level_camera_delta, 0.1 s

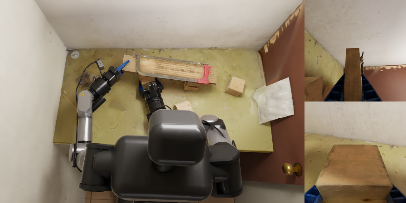R -31 1231 510, -28 25 93, 96 1 29, 80. L -131 1082 541, 67 4 74, 7 -100 -1, 21. Camera 1275, 0 96 30, 100 0 0

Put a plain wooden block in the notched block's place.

R498502504500500500460 L500500500500500500479
